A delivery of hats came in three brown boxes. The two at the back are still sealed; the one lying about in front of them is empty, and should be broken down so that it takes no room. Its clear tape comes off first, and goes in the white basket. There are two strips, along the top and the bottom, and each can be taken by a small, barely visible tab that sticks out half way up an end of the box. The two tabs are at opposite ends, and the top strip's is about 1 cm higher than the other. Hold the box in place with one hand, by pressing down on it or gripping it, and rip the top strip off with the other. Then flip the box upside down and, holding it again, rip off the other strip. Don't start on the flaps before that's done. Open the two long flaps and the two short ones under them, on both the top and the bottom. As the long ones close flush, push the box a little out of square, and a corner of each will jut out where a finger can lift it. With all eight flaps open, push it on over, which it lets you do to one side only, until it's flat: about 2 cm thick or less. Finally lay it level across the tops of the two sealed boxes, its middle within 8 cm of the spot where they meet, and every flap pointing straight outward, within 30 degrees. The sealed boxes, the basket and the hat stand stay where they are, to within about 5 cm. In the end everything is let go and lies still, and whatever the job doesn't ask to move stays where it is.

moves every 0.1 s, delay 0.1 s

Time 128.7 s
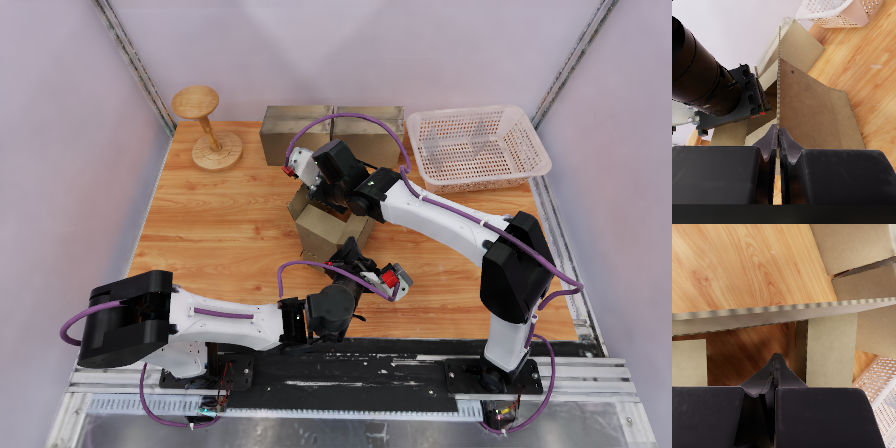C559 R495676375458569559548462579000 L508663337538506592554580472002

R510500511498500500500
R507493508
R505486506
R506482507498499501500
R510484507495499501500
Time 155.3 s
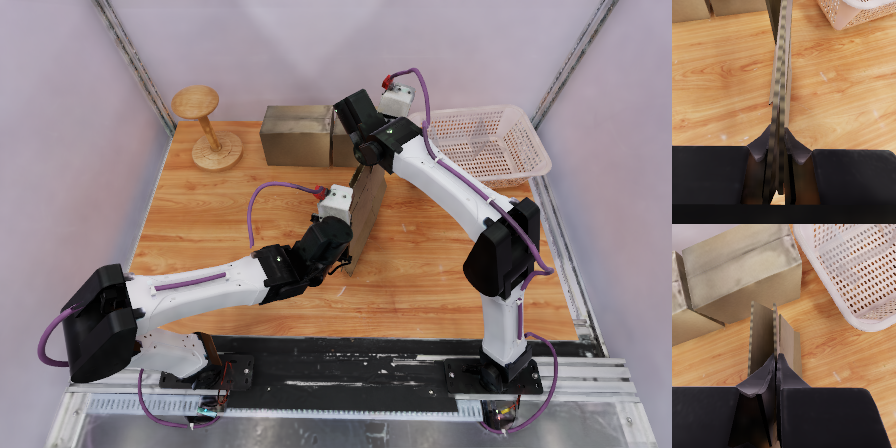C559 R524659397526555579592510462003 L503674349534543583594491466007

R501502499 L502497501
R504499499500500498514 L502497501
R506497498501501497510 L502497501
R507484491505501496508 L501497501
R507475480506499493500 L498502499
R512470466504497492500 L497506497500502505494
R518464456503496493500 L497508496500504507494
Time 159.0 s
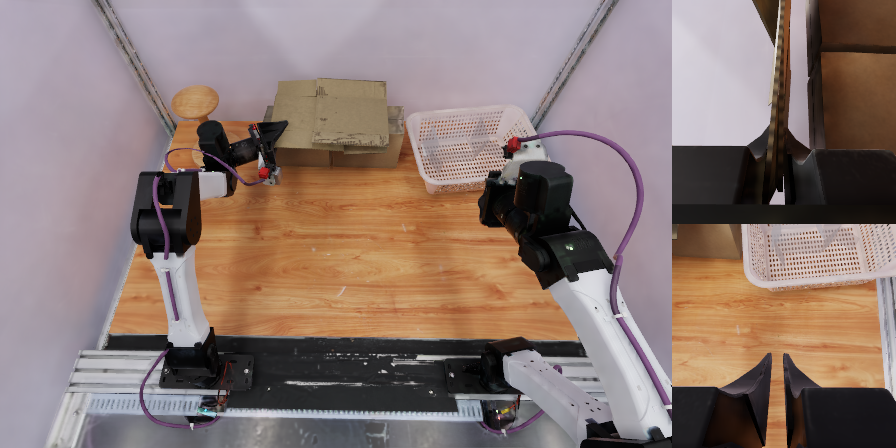C559 R573653355499549587600500501013 L467671424591499542500600502007

L498523505
L498519501
L498520499498500501494
L498523499496500501494
L497521499496500501494
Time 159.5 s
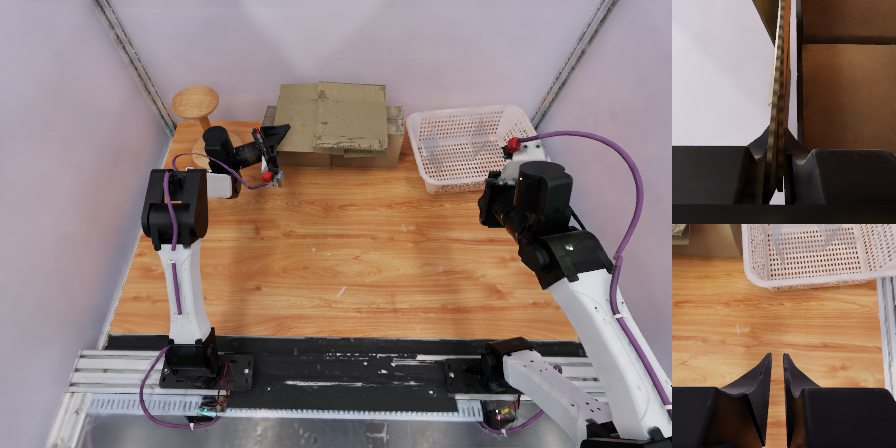C559 R573653355499550587600500501013 L467675426591498541500600504007

L498518499496500501494
L497515498496500501494
L497513498496500501494
L498513498496500501494
L497513498496500501494
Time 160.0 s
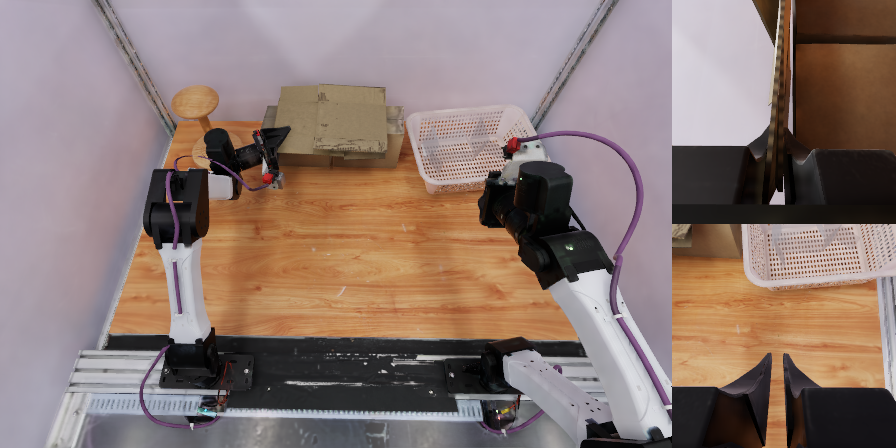C559 R573653355499550587600500501013 L467677426591498541500600504007

L498513498495500501494
L498513498495500500494
L499512498495500500494
L500511498496500500494
L501509498496500500494
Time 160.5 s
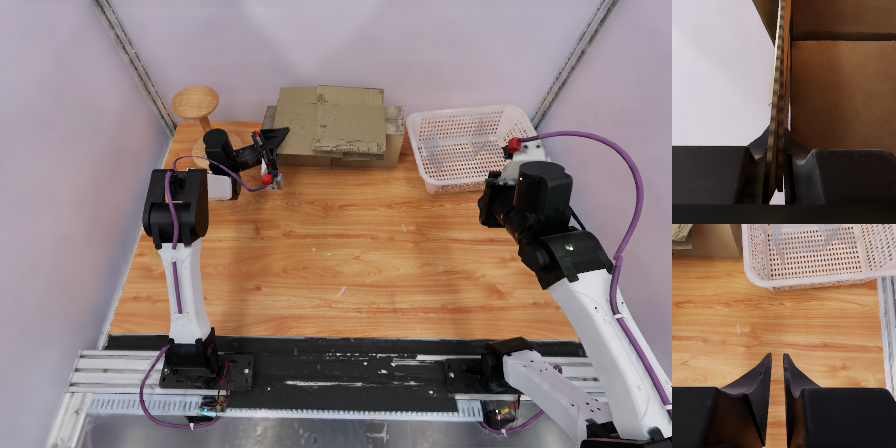C559 R573653355499550587600501501013 L466678426591500542499600503007

L501506498
L501504499
L501503499
L501503499
L501503499
L501502499
L501502500
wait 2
L500501500499500500539
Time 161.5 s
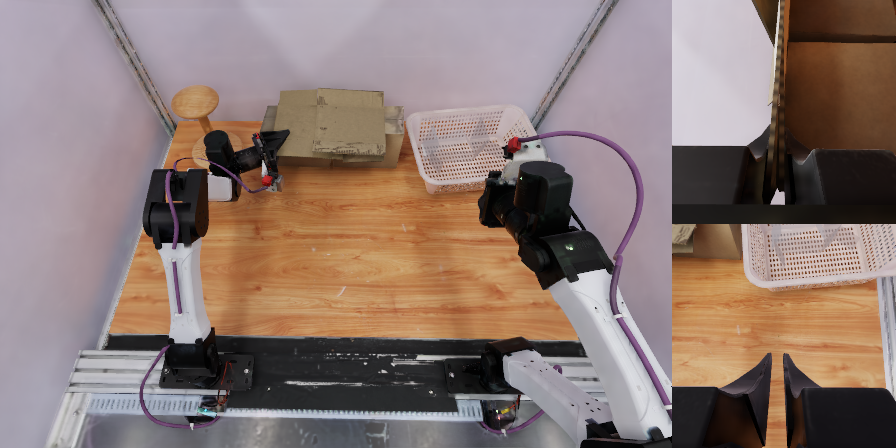C559 R573653355499549587600501501013 L466679426591500542499600502007

L500501500499500500539
L500500500500500500534
L500496501
L500494501
L500494501
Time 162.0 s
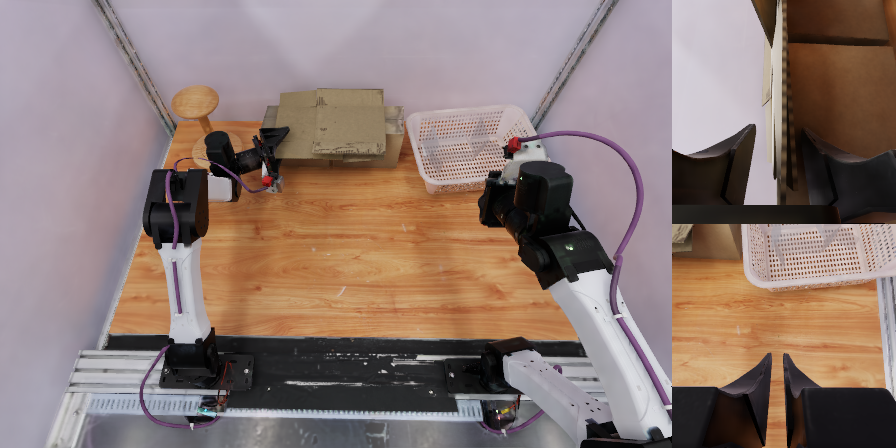C559 R573653355499549587600501501013 L466681425591502541499600498045

L500494501
L500494501
L500494500503501500500
L496494497503501500500
L492495495503502500500
L482496490
L472498485
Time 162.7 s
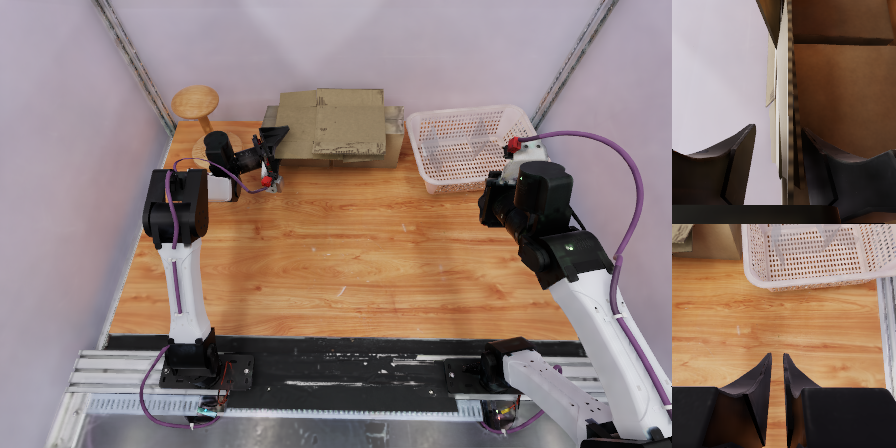C559 R573653355499549587600501501013 L465680425591500541499600502045

L465500482499501500500
L464496482499500500500
L467488478494497499500
L471483474488494498500
L477479463479489496500
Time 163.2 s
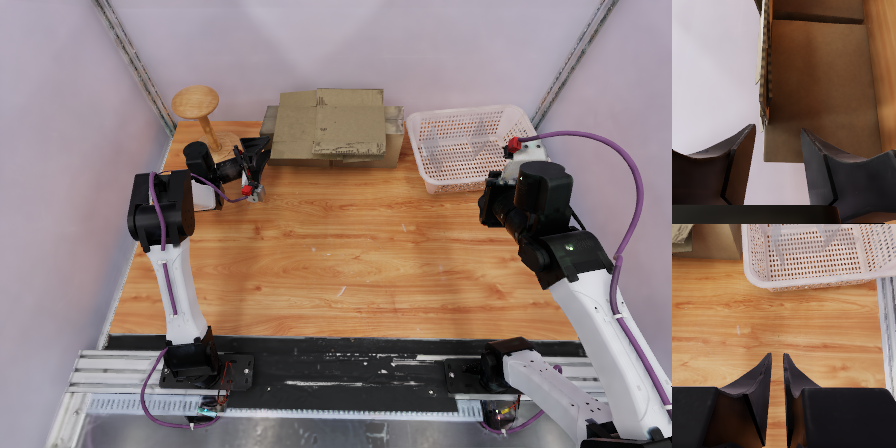C559 R573653355499549587600501501013 L451684418589503545500600494045

L481479456470484494500
L483481450465481494500
L483484449463480494500
L483487454467481495500
L483494457469483495500
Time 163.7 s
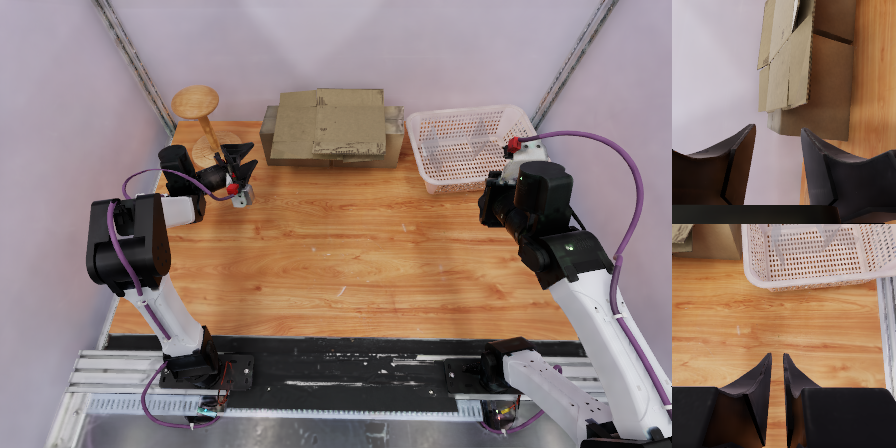C559 R573653355499549587600501501013 L446670400581513557509594467045

L487499467476487496500
L491500476483491497500
L494506485488494498500
L495510491491496499500
L496511494492497499500
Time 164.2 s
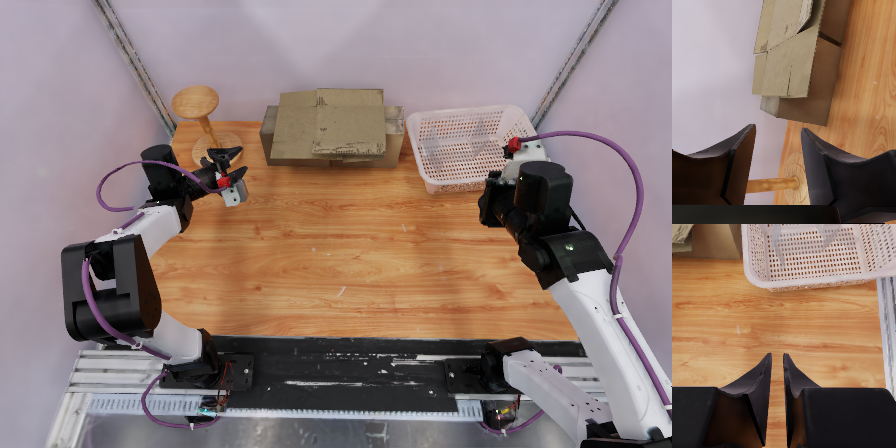C559 R573653355499549587600501501013 L444665392576519563515588455045

L496509495494497499500
L497507495495498499500
L497505496497498499500
L498504496
L499501497
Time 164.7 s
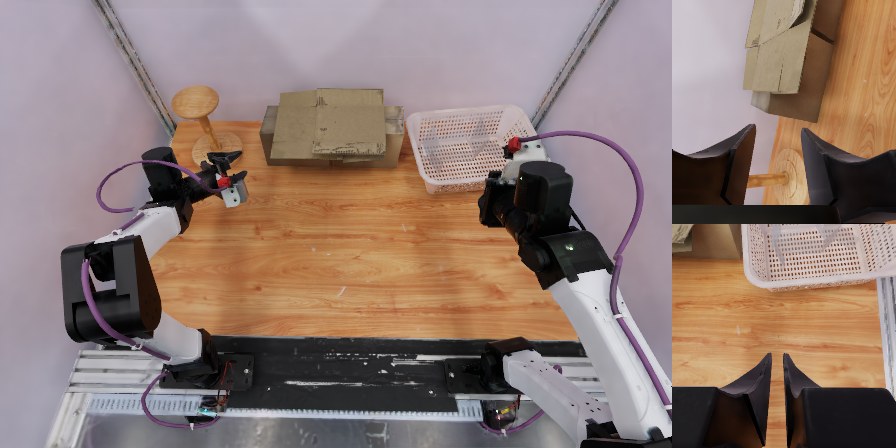C559 R573653355499549587600501501013 L443668391575521563517585451045

hold
hold
hold
hold
hold
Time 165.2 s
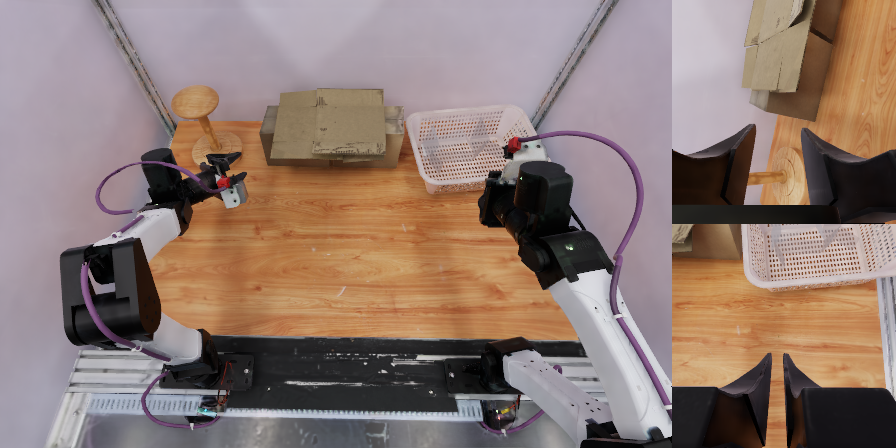C559 R573653355499549587600501501013 L443668391574521563517585451045

hold
hold
hold
hold
hold
